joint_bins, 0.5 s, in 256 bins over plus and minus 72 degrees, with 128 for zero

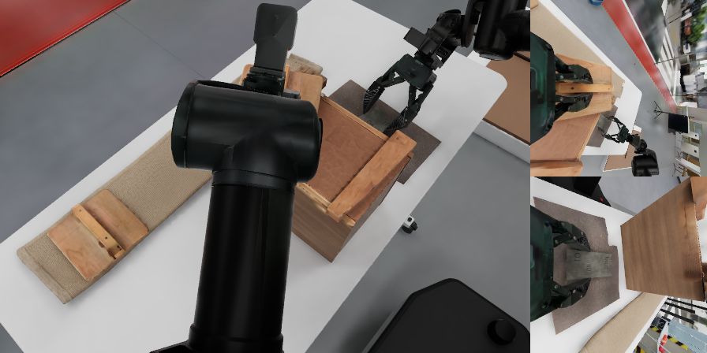R joints -34 -50 48 -69 -21 -3 62, 463 -232 19, 11 72 -68, 99 -17 -2, 64. L joints -63 41 -51 -107 61 64 -10, 547 24 251, 41 -62 -67, -85 -53 -4, 19. Camera 234 389 780, 36 -38 -85, -73 -68 0

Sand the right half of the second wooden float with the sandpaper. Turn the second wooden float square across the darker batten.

126 118 125 111 122 140 129 145 136 122 141 125 145 139 157 0
